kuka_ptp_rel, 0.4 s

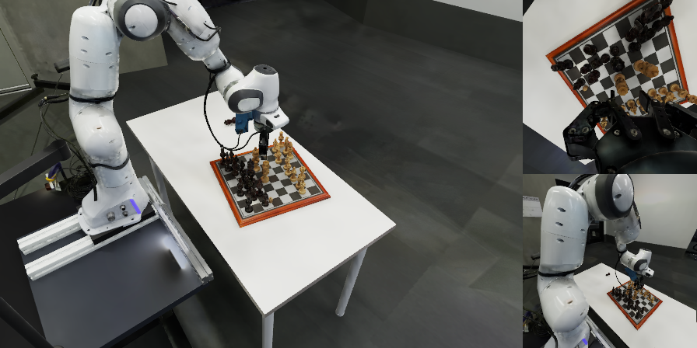R joints -6 17 -6 -135 4 152 26, 499 -108 162, 0 0 -100, 67 74 0, 48. Camera -105 -906 1013, 43 58 -69, 80 -59 0

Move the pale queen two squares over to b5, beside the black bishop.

PTP_REL {A1 -0.71, A2 6.66, A3 0.59, A4 1.59, A5 1.74, A6 4.97, A7 -1.68}
GRIP(48.8)
